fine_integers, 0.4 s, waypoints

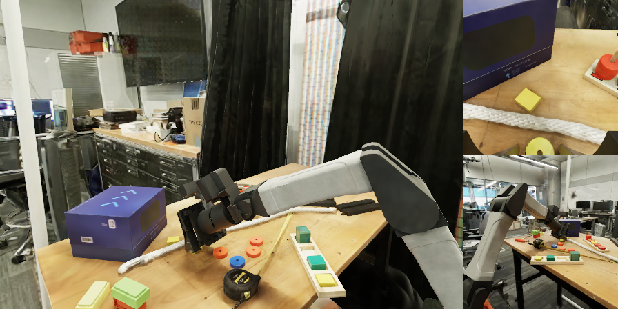R 562 156 15, 84 5 -54, 6 -100 0, 50. Camera 67 476 393, 72 -66 -23, -68 -73 -2
56207,15607,1544,-27260,-781,-14934,4972

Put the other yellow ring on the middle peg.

56040,15538,1422,-27335,-782,-14801,4960
